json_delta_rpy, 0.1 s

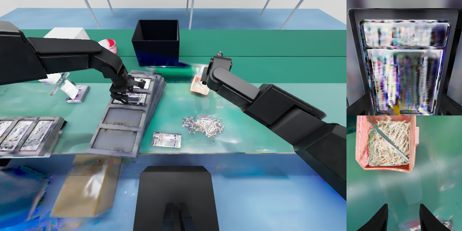R 636 -166 167, 39 -12 -91, -30 -95 -1, 34. L 564 243 155, -1 0 -100, -100 9 1, 76. Base. Camera 217 23 573, 49 0 -87, 0 -100 0

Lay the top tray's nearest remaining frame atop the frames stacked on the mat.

{"left": {"position": {"x": -0.6, "y": 0.0, "z": -1.0}, "grip": 0.77}}
